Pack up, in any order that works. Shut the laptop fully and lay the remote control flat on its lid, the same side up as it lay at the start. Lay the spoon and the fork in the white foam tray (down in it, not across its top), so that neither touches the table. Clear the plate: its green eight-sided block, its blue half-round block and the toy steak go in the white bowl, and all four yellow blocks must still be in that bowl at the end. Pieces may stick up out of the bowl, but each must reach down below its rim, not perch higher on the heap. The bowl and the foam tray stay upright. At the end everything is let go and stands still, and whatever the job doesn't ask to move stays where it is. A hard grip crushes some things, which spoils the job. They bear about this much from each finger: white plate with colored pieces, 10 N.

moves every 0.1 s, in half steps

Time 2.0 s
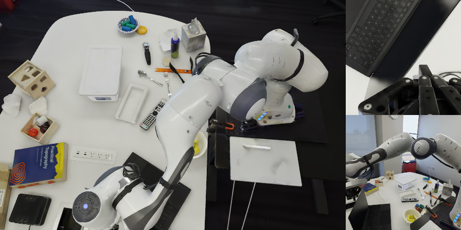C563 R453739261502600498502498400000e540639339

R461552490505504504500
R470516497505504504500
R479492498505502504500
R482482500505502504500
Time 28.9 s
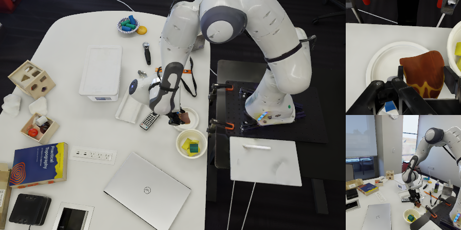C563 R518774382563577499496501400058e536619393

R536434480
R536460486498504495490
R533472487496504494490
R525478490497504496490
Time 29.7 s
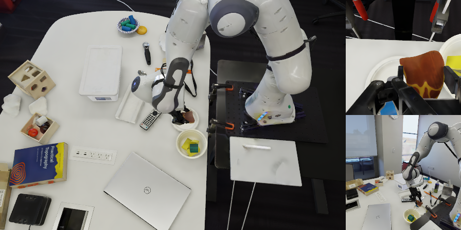C563 R523766380565576497495501400058e541612391

hold
R499504502
R498504499
R498504499
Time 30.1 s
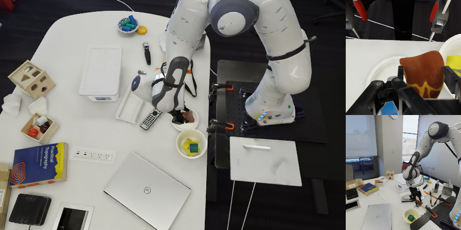C563 R522766380564576497494501400058e541611391

R498504499
R498504499
R498504499
R498504499
R498504499
R494506475502508514490
R489506450506518529490
R486506418510530547490
R488496401518540560490
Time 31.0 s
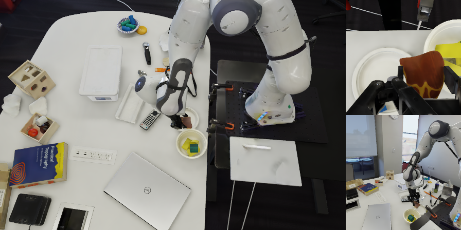C563 R520768374556582493488499401058e542610391

R491490395521546566490
R494488397522548569490
R498512421517536553490
R500538445513526537490
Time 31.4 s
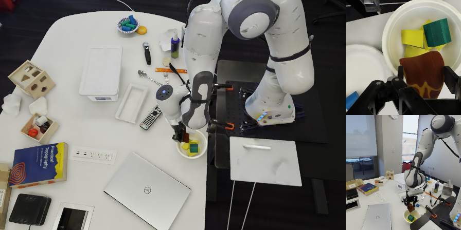C563 R518771355524597492467500406058e546605381

R497554479507516521490
R489562499506512512490
R491560509504510506490
R489554510504508506490
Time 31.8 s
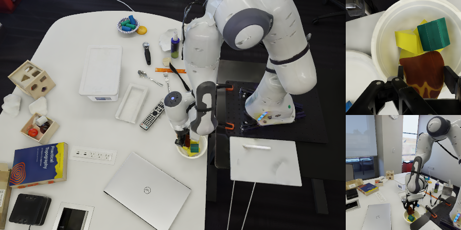C563 R519777354519598492463500407058e543609377

R487538505504506506490
R486526502504504506490
R485514499504504506490
R485508499504502506490
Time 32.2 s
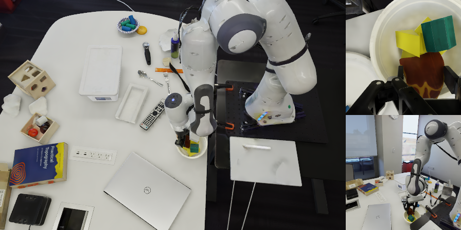C563 R519781354519598492462500407058e540612377

R485506499504502506514
R486506502504504506513
R488506501503504504513
R494506499501502503512
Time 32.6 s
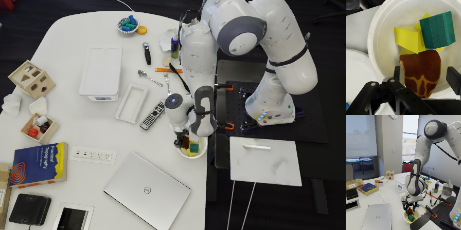C563 R518781354517598493461500408068e540612375

R496504500
hold
hold
hold
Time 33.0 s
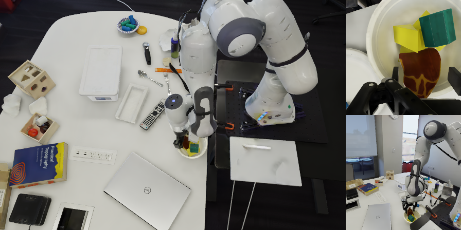C563 R517782354516598493461500408071e540613375

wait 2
R504488500
R506476501
R503450508
R500424513
R494416550500480504476
R492418585501460507476
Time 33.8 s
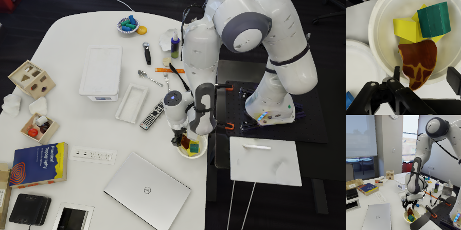C563 R514776356513599494464499407063e543609377

R489442628503440512479
R488468658505428513489
R486490667504424515500
R482502660501424516500
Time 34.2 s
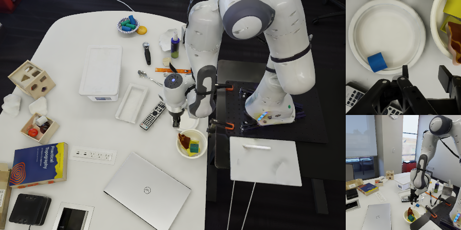C563 R509772378506600499495500400047e546605384

R486506626500434513500
R490510595499446511500
R495508551499464506500
R497506521498476504500
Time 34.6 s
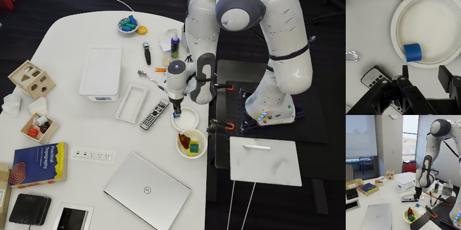C563 R507773393501600501517501401047e546606392

R498502504499484502500
R498500499499488502500
R497500501499490502500
R499500502497490501500
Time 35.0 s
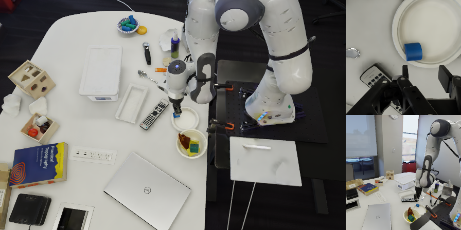C563 R507773393501600501520501402047e546606392

R501500503498492499500
hold
hold
hold
